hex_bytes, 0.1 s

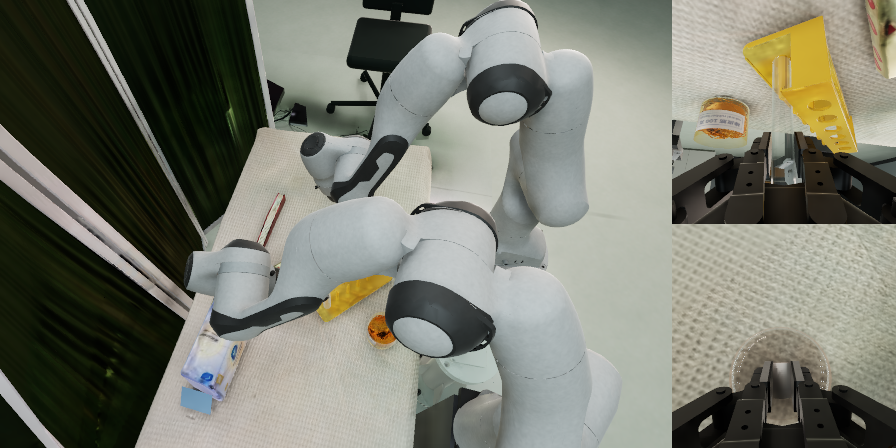R 46 973 648, 30 95 7, 24 0 -97, 14. L -36 889 348, 76 64 11, -16 1 99, 19. Camera 1002, 0 85 52, 100 0 0

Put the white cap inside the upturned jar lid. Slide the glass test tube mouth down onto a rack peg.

7FC7FE7FF800800800FF5800800800800800800FEB
